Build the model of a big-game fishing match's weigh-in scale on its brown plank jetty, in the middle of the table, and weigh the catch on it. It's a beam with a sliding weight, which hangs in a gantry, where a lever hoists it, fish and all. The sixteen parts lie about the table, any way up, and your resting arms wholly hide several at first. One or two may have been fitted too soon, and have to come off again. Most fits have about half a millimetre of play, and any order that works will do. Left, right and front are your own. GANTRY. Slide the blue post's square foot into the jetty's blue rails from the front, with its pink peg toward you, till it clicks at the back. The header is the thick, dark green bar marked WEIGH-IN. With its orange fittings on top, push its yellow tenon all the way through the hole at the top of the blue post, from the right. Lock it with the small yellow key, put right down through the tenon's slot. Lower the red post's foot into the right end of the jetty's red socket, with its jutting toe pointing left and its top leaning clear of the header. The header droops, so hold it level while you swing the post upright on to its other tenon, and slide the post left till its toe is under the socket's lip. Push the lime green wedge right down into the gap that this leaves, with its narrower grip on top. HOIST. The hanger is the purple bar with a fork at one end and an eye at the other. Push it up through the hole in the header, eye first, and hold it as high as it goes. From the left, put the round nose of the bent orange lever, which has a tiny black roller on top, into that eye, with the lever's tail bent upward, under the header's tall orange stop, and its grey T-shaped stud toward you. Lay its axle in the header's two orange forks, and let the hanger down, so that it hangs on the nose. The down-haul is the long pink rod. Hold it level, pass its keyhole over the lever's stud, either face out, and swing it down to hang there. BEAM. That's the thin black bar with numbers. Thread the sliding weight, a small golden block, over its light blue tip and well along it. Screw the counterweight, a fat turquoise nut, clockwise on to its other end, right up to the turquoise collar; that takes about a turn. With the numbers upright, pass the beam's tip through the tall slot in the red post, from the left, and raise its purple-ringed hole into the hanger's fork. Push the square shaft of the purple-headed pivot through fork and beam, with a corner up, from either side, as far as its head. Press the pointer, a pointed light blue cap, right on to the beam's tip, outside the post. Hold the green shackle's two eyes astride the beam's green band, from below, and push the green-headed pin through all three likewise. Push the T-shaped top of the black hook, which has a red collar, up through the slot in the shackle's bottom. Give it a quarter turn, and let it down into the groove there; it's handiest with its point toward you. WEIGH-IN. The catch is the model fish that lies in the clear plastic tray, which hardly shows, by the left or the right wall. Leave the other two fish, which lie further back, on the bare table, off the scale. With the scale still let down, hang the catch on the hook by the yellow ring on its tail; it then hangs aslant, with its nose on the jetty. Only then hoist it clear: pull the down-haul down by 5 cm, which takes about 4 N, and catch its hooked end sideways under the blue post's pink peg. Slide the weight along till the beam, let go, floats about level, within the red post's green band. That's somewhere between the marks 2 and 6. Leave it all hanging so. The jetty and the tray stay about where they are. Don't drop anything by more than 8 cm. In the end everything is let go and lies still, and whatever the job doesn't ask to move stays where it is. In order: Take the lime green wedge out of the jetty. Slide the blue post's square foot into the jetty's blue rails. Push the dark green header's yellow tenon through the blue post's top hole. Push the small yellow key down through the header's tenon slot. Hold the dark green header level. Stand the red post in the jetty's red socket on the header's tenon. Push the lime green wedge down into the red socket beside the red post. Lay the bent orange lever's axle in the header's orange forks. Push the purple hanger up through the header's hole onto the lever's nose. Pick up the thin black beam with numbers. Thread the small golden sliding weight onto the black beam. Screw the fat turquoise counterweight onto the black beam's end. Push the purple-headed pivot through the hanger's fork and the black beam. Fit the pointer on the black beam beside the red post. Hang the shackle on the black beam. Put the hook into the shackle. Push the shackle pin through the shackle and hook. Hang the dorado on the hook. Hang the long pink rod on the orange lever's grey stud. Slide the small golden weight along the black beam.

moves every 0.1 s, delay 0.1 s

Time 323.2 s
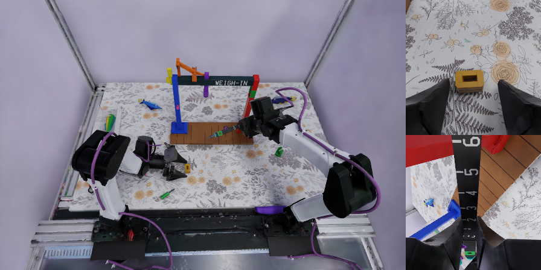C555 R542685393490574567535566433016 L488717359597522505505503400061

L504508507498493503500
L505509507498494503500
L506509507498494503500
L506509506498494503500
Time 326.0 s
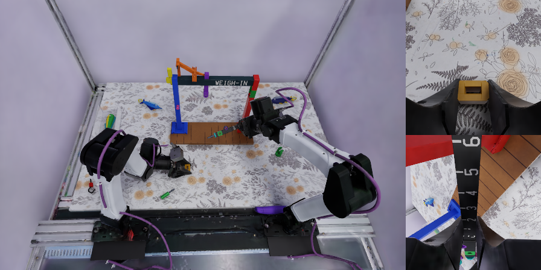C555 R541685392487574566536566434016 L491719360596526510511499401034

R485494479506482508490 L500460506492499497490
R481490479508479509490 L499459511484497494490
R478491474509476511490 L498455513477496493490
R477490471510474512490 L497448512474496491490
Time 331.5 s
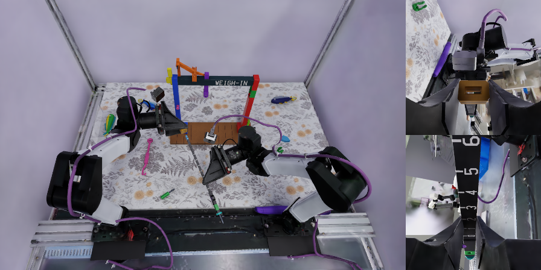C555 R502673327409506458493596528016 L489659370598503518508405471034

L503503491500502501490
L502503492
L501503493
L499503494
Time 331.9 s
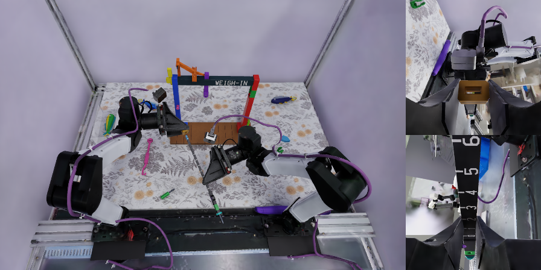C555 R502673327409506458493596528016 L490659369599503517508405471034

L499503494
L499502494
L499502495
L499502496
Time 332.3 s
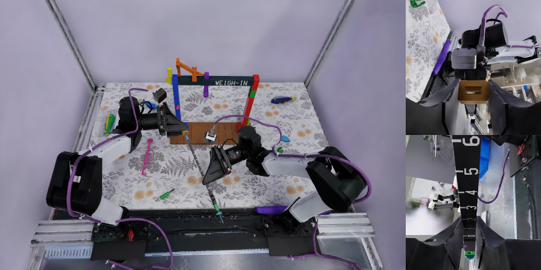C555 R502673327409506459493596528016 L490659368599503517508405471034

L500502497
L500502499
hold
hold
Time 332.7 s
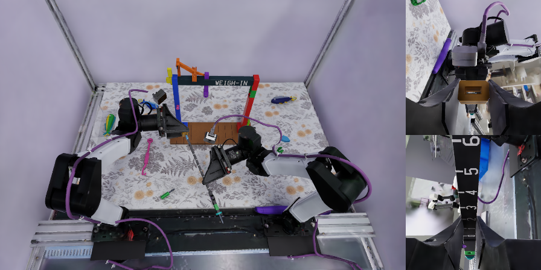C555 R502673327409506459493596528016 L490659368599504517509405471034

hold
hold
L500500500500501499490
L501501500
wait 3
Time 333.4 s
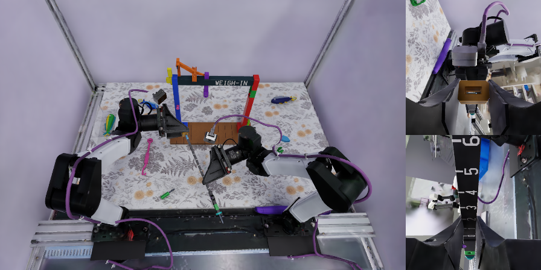C555 R502673327409506459493596528016 L490659368599503516508405470034

L501502500
L501502500
L500503501
L500503501
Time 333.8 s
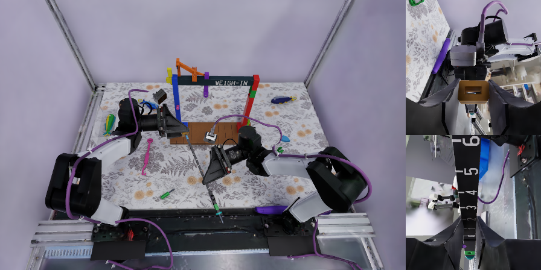C555 R502673327409506459493596528016 L490659367599503516507405470034

L500503501
hold
hold
hold
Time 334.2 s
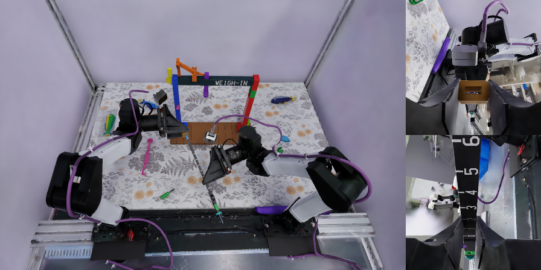C555 R502673327409506459493596528016 L490660367599503515507405471034

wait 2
L501501499
L501501498
L501501497
L501500497
L501499498
L502499497
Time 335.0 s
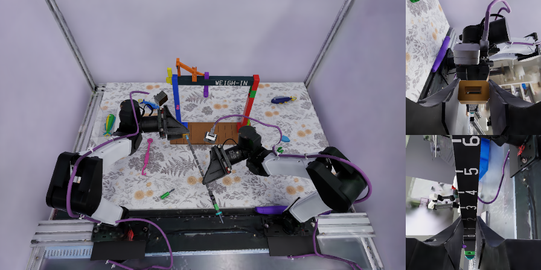C555 R502673327409506459493596528016 L491661367599503515507404472034

L502499496
L503500494500499501490
L503500494
L503500493
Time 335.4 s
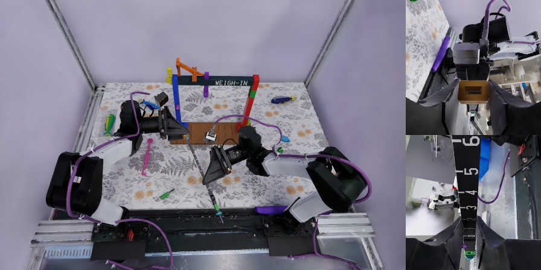C555 R502673327409506459494596527016 L491661366599503514507404472034

L502499493
L502500493
L502499494
L502500494
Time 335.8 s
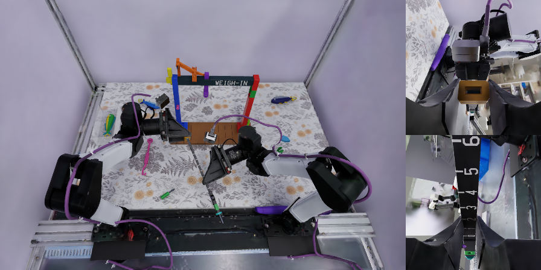C555 R502673327409506459494596527016 L492662364599503515507404472034

L503500493
L502500494
L502499495
L502499494
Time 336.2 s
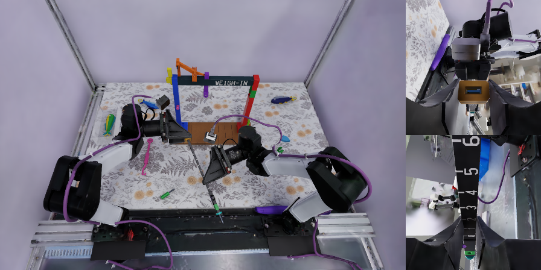C555 R502673327409506459494596527016 L492662363599504515508404473034

L502499494
L502499494
L502499495
L501499496
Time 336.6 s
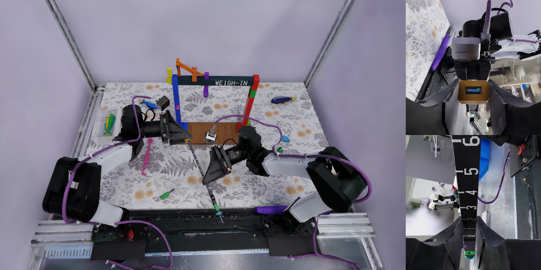C555 R502673327409506459494596527016 L493662363599504516508404472034

L501499496
L501499496
L501499496
L501499497
hold
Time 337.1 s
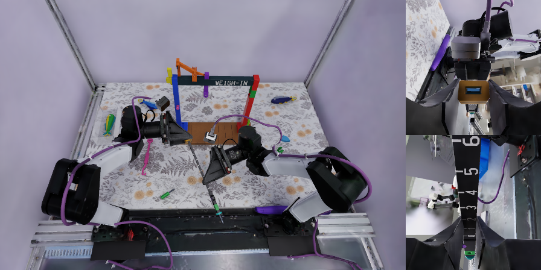C555 R502673327409506458493596529016 L493662362599504516508404472034

hold
hold
hold
L500500500500500500514
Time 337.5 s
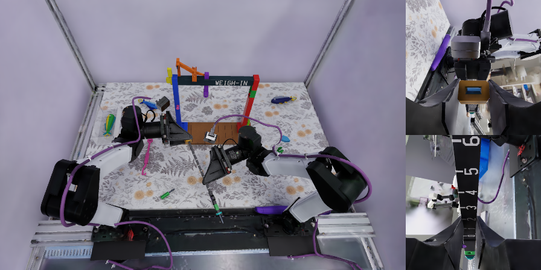C555 R502673327409506458493596529016 L493662362599504516508404472034

L500500500500500500514
L500500501500500500513
L499500502
L498499503
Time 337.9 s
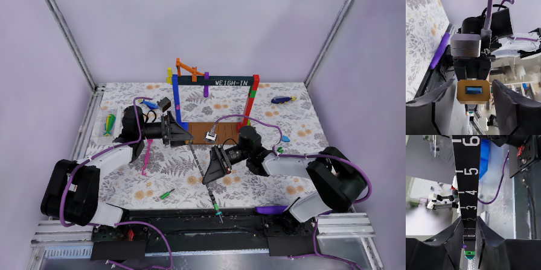C555 R502673327409506459493596529016 L494662361599504515508404473046

L499499502
L499499502
L499499502
L499499502
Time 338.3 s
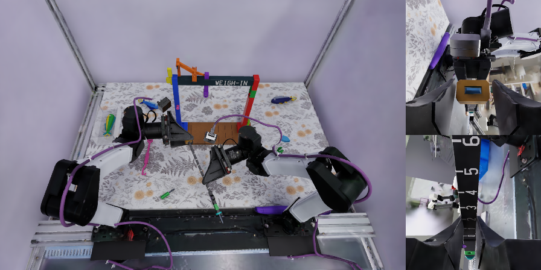C555 R502673327409506459493596528016 L494662361599504515508404473046

L499499502
L499499502
L499499502
L499499502
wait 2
L498498505
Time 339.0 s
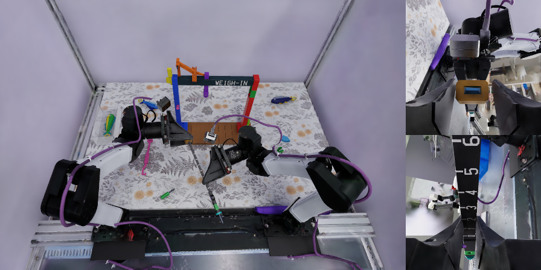C555 R502673327409506459493596528016 L494662361599504515508404472046

L495497510
L493495515
L493493518
L493496514
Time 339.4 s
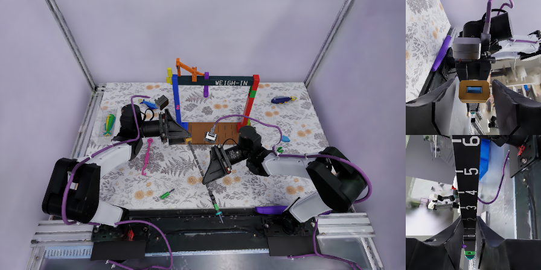C555 R502673327409506459493596528016 L491661365599504517508405471046

L492502508
L492508503
L492510501
L494511500
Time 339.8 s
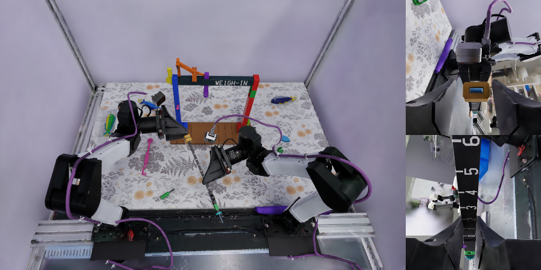C555 R502673327409506459493596528016 L488661367599503517508405470046

L496510499
L496511498
L496512497
L495513497
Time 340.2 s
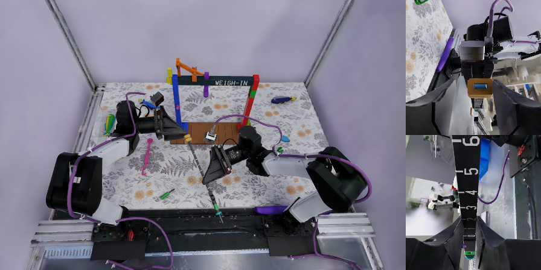C555 R502673327409506459493596528016 L487663367599503516508405470046

L495514498
L496511498
L498509498
L499507498
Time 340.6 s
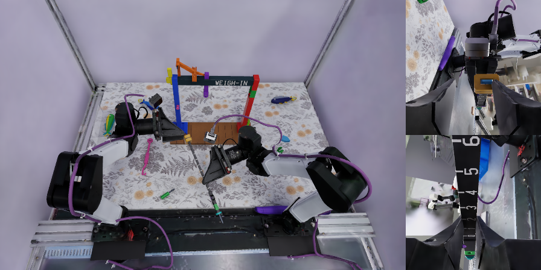C555 R502673327409506459493596528016 L486664367599503516508405470046

L500506497
L500507498
L500507498
L500506498
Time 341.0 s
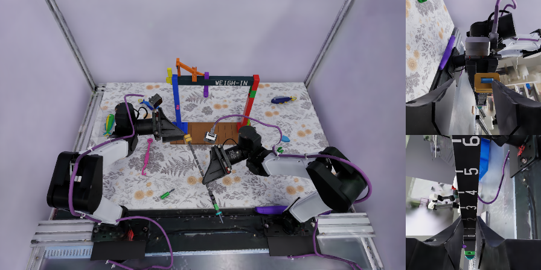C555 R502673327409506459493596528016 L486665367599503516508405470046

L500504499
hold
hold
hold
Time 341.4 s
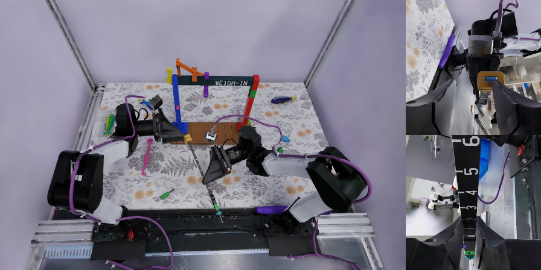C555 R502673327409506459493596528016 L486666367599504515508405471046

L501501497
L502502495
L503502494
L504500493
L505499491
L506498491
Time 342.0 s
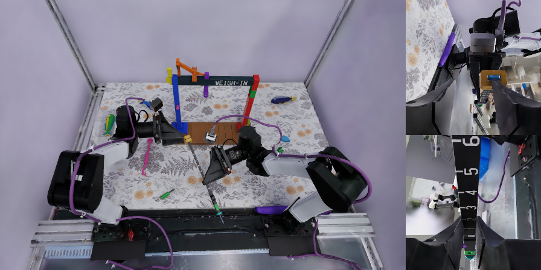C555 R502673326409506458494596527016 L485668366599504515508404473046

L506497490
L507494490503499500500
L507493492503499500500
L506493492504498500500
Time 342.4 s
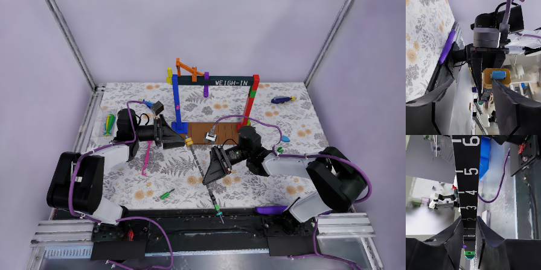C555 R502673327409506458494596527016 L486669363599505515508404474046

L507495493503498500500
L506497493502498500500
L506496493503498499500
L506495493503498499500
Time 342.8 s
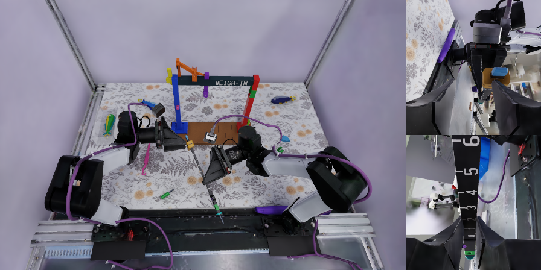C555 R502673327409506458493596528016 L487670361599505514509404474046

L506494493503498499500
L507493493503498499500
L507493493503498499500
L506494494502498499500
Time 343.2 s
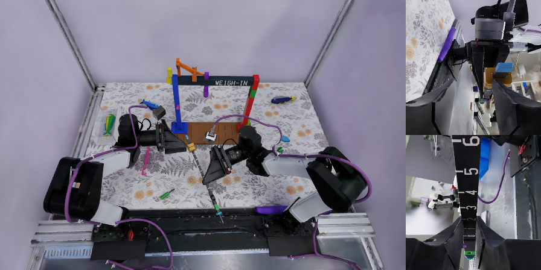C555 R502673327409506458493596528016 L488671358599505515509404473046

L506494494
L506494494502498499500
L506493494502498499500
L506493493502498499500
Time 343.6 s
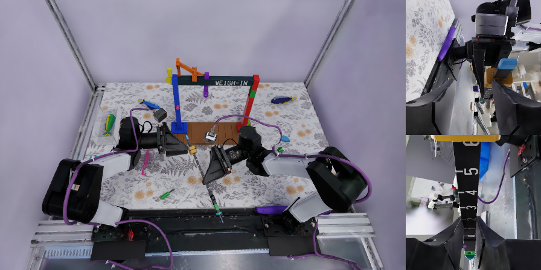C555 R502673327409505458493596528016 L490672356599505514509404473046

L506493493502498499500
L506494493502498499500
L506494493502498499500
L506495493502498499500
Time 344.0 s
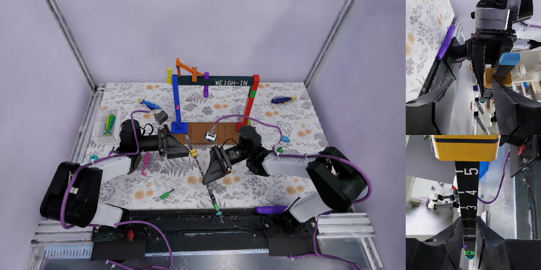C555 R502673327409505458493596528016 L491673354599505514509404473046

L506494494502498499500
L506494494502498499500
L506494494502498499500
L506494494502498499500
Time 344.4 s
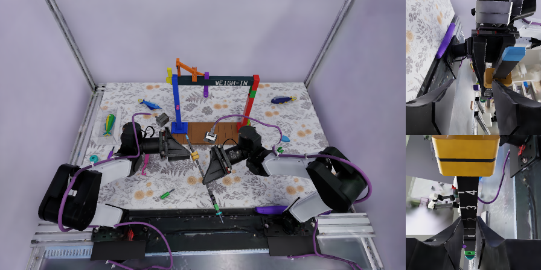C555 R502673327409506458493596528016 L492673352599505514509404473046

L506494494502498499500
L506494494502498499500
L506494494502498499500
L506494494502498498500
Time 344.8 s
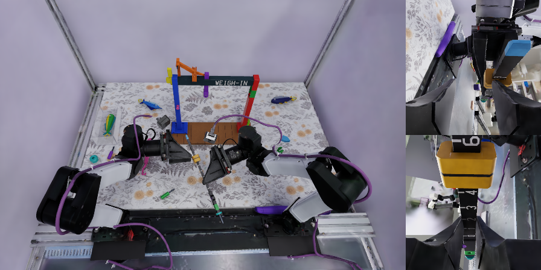C555 R502673327409506458493596528016 L493674350599506514509404473046

L506494493502498498500
L505494495502497498500
L506494494502497498500
L506493495502497498500
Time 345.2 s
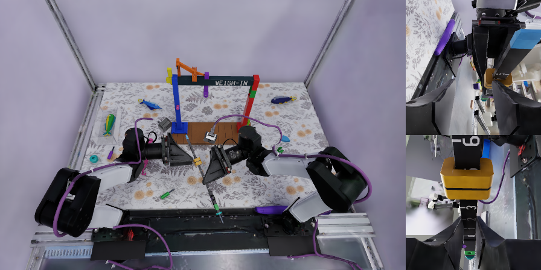C555 R502673327409506459493596528016 L494675347599506514509404473046

L506493495502498499500
L505493495502498499500
L505494494502498499500
L505496494
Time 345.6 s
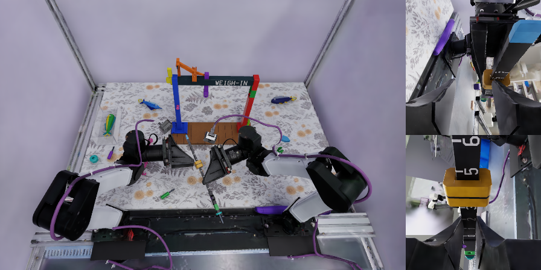C555 R502673327409506459493596528016 L495675345599505514509404472046

L504497496
L503495499
L502494501501497499500
L502494501501497499500
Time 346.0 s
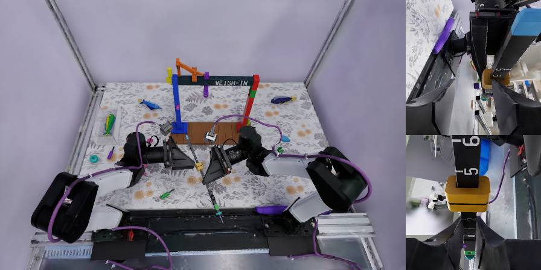C555 R502673327409506459493596528016 L495675344599505514509404472046

L502494501
L502495501
L502497501
hold
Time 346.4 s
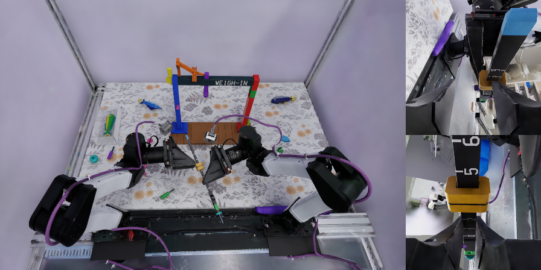C555 R502673327409506459493596528016 L496674344599505515509405471046

hold
hold
hold
R496497509498507499490 L485499500
